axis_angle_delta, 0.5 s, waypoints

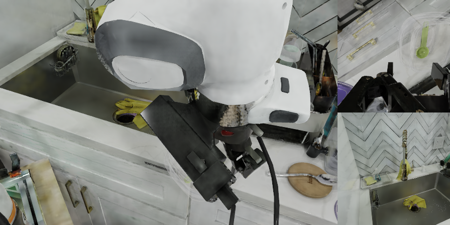R 419 -241 190, 25 17 -95, -4 98 17, 60. Camera 166 -468 562, 40 65 -64, 85 -52 0

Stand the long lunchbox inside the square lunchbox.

done
